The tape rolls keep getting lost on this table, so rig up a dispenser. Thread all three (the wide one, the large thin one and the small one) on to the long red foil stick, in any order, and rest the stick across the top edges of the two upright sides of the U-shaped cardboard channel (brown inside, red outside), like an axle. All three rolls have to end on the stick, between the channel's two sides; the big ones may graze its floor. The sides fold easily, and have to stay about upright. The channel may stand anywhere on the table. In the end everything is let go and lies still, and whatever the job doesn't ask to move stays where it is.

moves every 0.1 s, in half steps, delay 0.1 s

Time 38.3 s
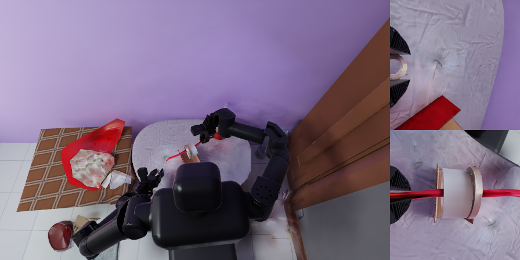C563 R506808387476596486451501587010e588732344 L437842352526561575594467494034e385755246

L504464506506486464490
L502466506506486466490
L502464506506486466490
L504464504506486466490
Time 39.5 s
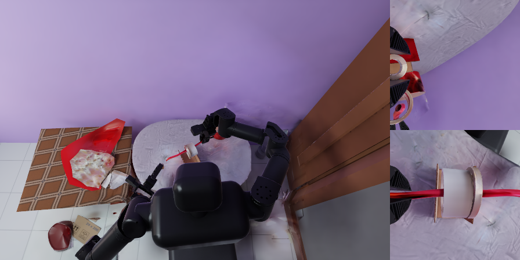C563 R506808387476596486451501587010e588732344 L442820353537525589542410508034e394757232

L504464506506486466490
L504464506506488464490
L504462506506488464490
L504462508506486466490
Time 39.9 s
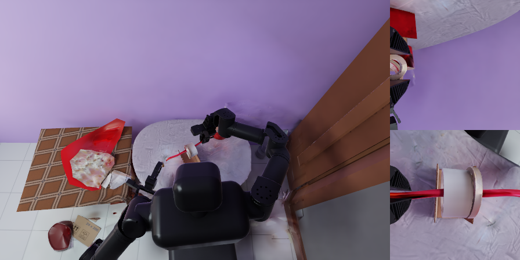C563 R506808387476596486451501587010e588732344 L443813354534513593516402508034e398758229

L504462506506486466490
L502476504504492480490
L500492502
L498496502
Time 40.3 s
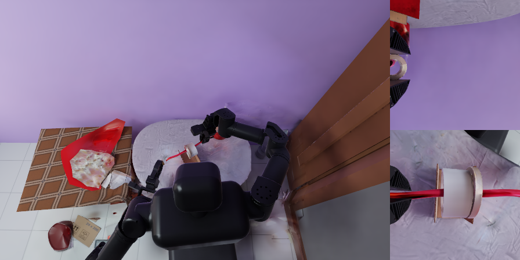C563 R506808387476596486451501587010e588732344 L444808355529505596498400506034e402760227

L498496502
L498496504
L496496504
L496498504
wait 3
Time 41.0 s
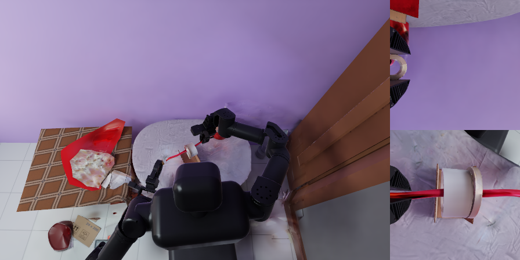C563 R506808387476596486451501587010e588732344 L444808355528504596498400505035e402761227

hold
L512504504
L522510508502502498490
L526510510
L524506512
L522502512
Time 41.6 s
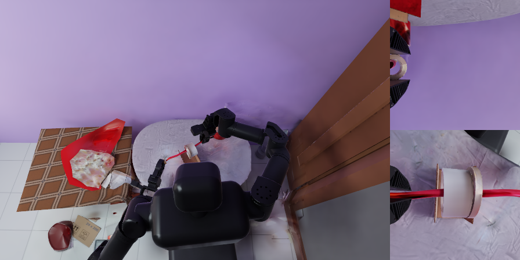C563 R506808387476596486451501587010e588732344 L448809357529503596497400504035e404763228

L520502512
L520504516
L520504518
L526504520
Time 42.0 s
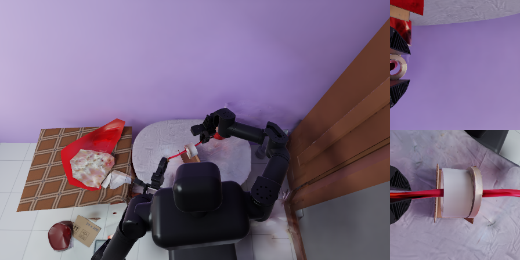C563 R506808387476596486451501587010e588732344 L451809360529503596497400504035e407767230

L532504520
L546500520
L556498520
L564498524
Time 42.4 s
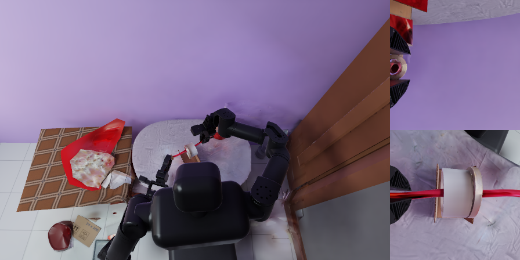C563 R506808387476596486451501587010e588732344 L459810364529503596497400504035e412771233

L560500526e552530514
L538498516e538520508
L530502514
L530504516
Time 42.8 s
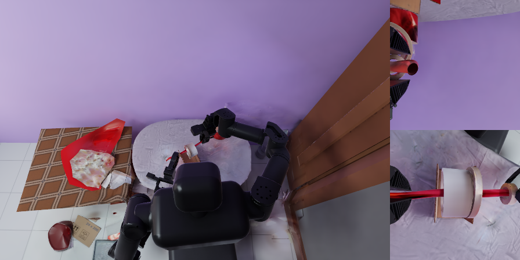C563 R506808387476596486451501587009e588732344 L469809368529503596497400504035e420776235

L532500516
L524502512
L520502510
L516504508
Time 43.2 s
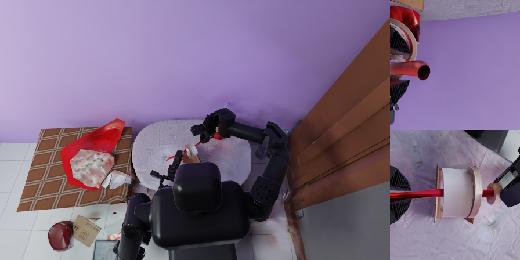C563 R506808387476596486451501587009e588732344 L474809371529503596497400504035e424779238

L514502506
L514502506
L514502506
L514504506e496504516
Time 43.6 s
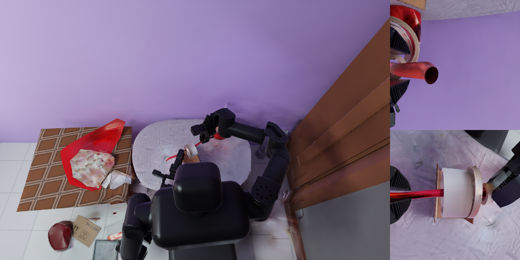C563 R506808387476596486451501587009e588732344 L477810372529503596497400504035e426780240

L510504504e490504514
L508502502
hold
hold
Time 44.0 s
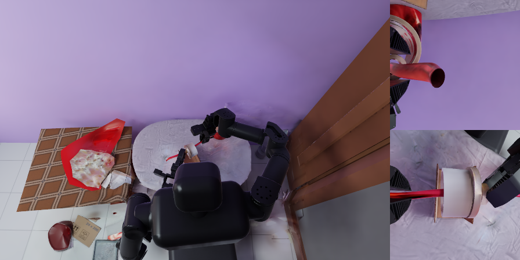C563 R506808387476596486451501587009e588732344 L478810373529503596497400504035e426780241

hold
L500502498500500500518
L500502498500500500518
L500500500500500500516
L500500500500500500507
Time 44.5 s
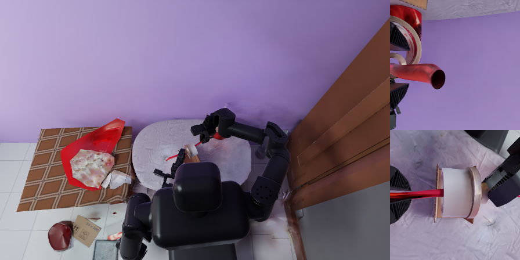C563 R506808387476596486451501587009e588732344 L478810373529503596497400504047e425780241

hold
hold
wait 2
L492498470
L482498442
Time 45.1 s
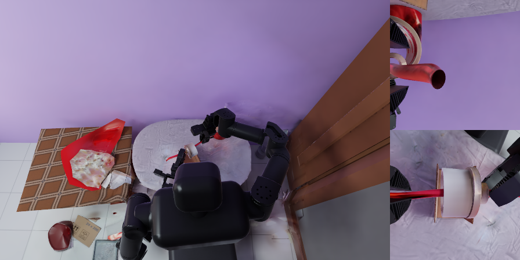C563 R506808387476596486451501587009e588732344 L478810372529503596497400504051e425780240

L484504442
L482504448486504506500
L478502444474508512500
R500506498 L478498450472510512500
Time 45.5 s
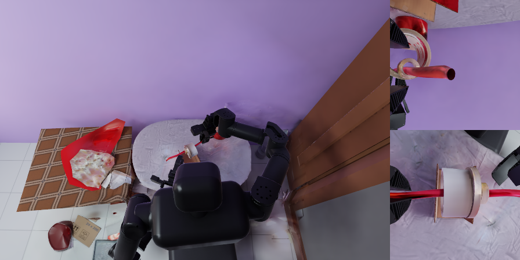C563 R506808387476596486451501587009e588733344 L474811361531511594500401511051e419774233

R500512496 L484498462470510512500
R498520494500504500492 L484498468470510514500
R498524494 L486494468470512512500
R496522492498504502492 L486496470472510510500
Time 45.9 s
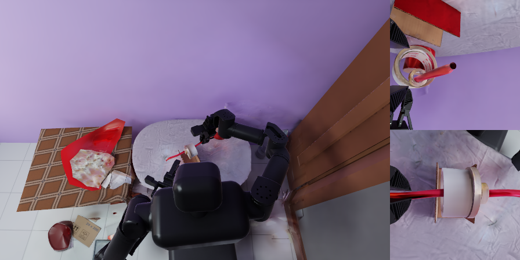C563 R506810386476596487453500588009e588733344 L471812353536535586511406534051e408766229

R496518494 L488494476480508510500e478480496
R498516496 L492498480482506508500e486486496
R498508498 L494498490490504504500
R498506498 L494496492494504504505
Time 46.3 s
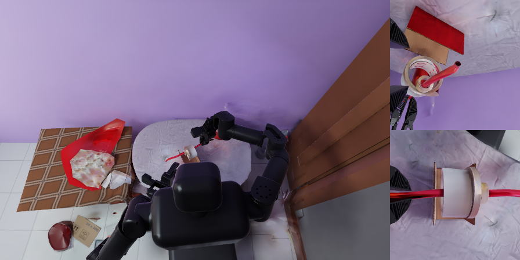C563 R506813385475596486454501589009e588735343 L469812348538550578519414547051e402762229

R498506498500502500492 L494502488490504506505
R498508498 L494500488488504506500
R498508496 L494498488488504504500
R498508496 L494496490488504504500
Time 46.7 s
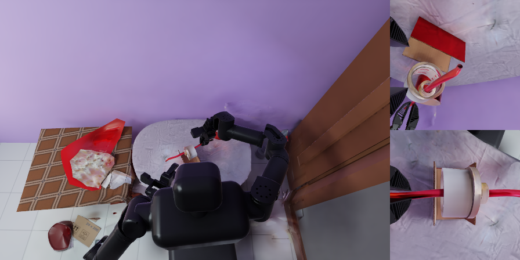C563 R506814385474596487455501589009e588736343 L468812346538558572523418553055e400761230

R498506496 L496496494494504504500
R498504498 L498494500
hold
hold
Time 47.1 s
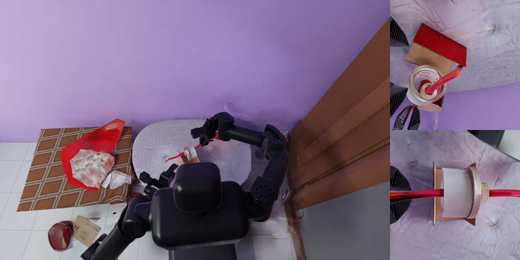C563 R506815385474596486455501589009e588736343 L467812345538561569526421556056e398760231

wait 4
R498520500498502502492
R496538500498502506492
R498554498496502506492
R500562498496500506492
